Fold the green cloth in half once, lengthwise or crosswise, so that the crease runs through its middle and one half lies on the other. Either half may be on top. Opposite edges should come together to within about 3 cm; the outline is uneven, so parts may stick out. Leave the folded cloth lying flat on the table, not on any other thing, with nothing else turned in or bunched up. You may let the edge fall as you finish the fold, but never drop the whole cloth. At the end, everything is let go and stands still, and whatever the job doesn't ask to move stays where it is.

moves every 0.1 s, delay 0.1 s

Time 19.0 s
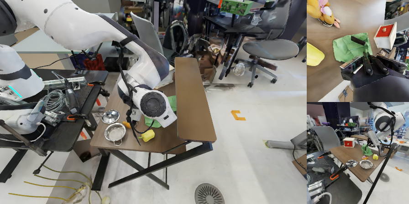C546 R506632375509573567517432571008e403523369

R492492515499507501491
R493493509499505501491
R494493506499504501491
R496494504499503501491
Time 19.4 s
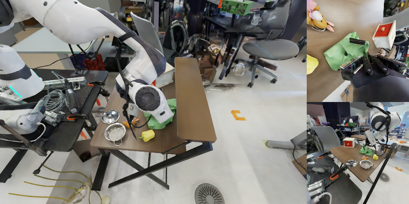C546 R505632379511573567520432571008e402518371

R497494504499503501491
R498494504499503501491
R498495504
R497496504
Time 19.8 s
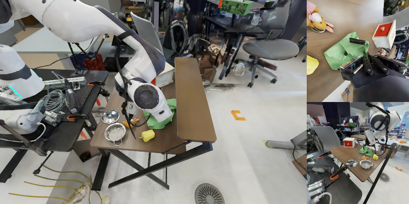C546 R504631380512574566521433571008e402516371

R497498502
R497500500
R499501498
R500502497
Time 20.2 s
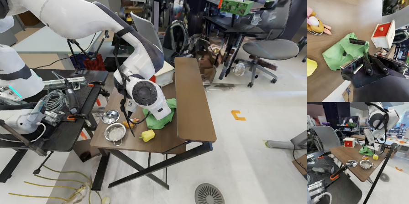C546 R504630381513574566523433571008e401514372

R501502498
R501502499
hold
R501502500
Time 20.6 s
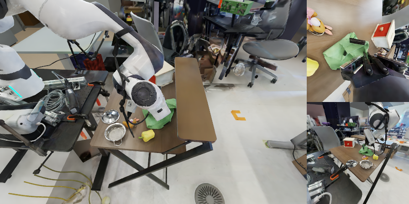C546 R503630380513574566523433571008e401514371

R501502500
R502501500
R502501500
R502504496500499500491
R503508491500497500491
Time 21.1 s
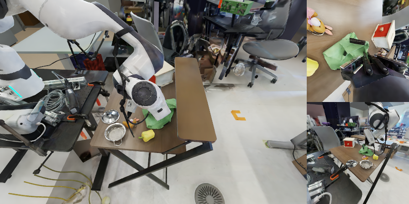C546 R503630380512574566523433571008e401514371

R504510483500494500491
R505512477501492500491
R505511473502490500491
R505511471502489499491
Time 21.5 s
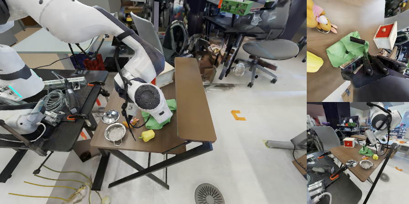C546 R503632376509575566520434573008e402518369

R505512471501489499491
R505513473501489498491
R505514479501490498491
R504515484501491498491
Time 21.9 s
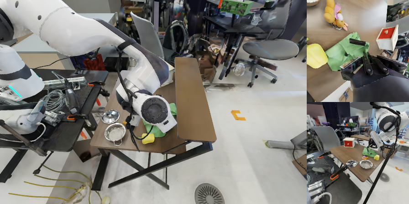C546 R503634368504574567515433573008e402527365

R504512490500493499491
R503508495500495499491
R503504498500496499491
R501501500500496499491
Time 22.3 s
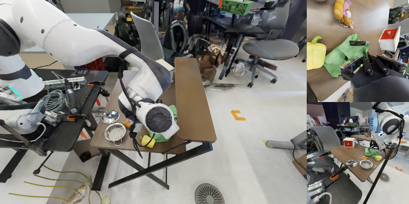C546 R504637365502574567512433573008e403535364

R500500500500496499491
R500500501500496499491
R500502501500497499491
R500503501
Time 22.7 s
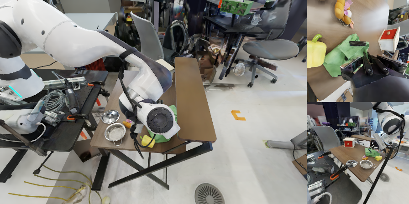C546 R504637364501574567511433573008e403536364

R500503502
R501501502
hold
R501498501
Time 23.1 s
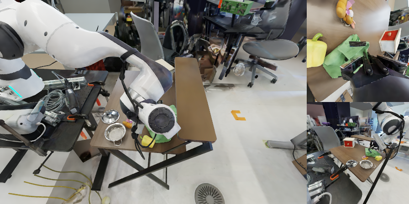C546 R504638365500574567509433574008e403537364

R501498500
hold
hold
hold
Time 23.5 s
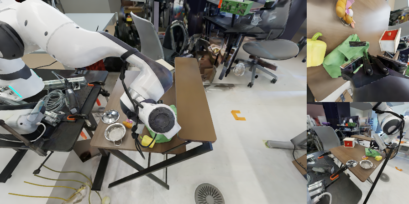C546 R504638365501574567509433574008e403538364

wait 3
R499494501500499500491
R498488501
R496475505500497500491
R493462509500495500491
